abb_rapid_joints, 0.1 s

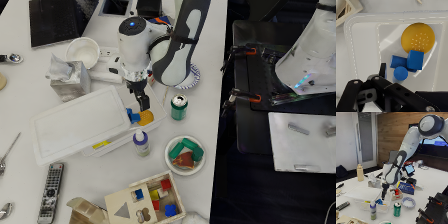R joints 0 42 9 -122 -8 167 -20, 556 117 113, 6 8 -100, -56 83 3, 88. Camera 410 547 894, 3 -45 -89, -100 -8 0
MoveAbsJ [0.4,41.7,8.7,-121.9,-8.1,166.9,-20.1], vmax, fine, tool0;
g_MoveTo 87.7;

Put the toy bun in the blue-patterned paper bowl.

MoveAbsJ [0.1,42.4,8.8,-121.4,-8.2,167.1,-20.7], vmax, fine, tool0;
g_MoveTo 88.0;
